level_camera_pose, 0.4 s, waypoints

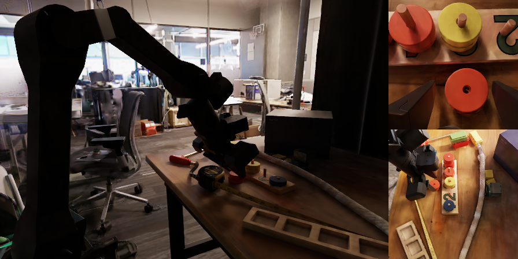R 92 222 559, 48 85 22, 46 -3 -89, 48. Camera 249, 0 21 98, 100 2 0
R523556390548585522546497411048

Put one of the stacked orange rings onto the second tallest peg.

R523556390548585522546497411029
